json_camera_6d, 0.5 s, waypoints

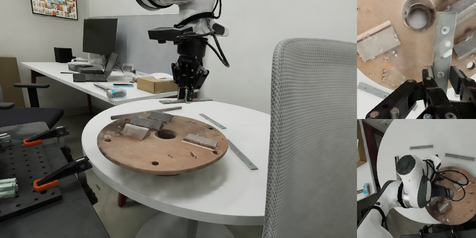R 18 -61 566, -13 94 32, -62 -33 72, 24. Camera 298, 9 -94 -34
{"arm": {"position": [0.018, -0.061, 0.566], "rotation": [-0.777, 0.105, -0.620, -0.615, -0.332, 0.715], "gripper": 0.024}}

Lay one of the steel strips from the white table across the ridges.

{"arm": {"position": [-0.074, -0.066, 0.533], "rotation": [-0.367, 0.286, -0.885, -0.925, -0.207, 0.317], "gripper": 0.000}}
